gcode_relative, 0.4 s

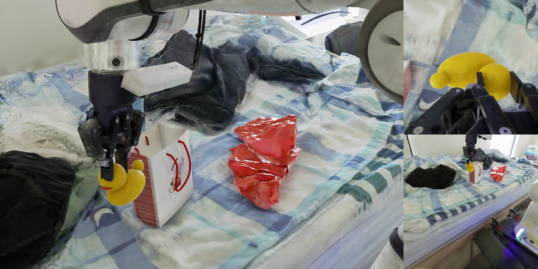R 465 159 216, -15 15 -98, -39 90 20, 33. Camera -178 460 652, 71 -53 -47, -60 -80 0

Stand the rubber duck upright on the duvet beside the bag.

G91 G1 X-11.3 Y13.2 Z-45.8 A0.2 B0.0 C0.0 S0.0
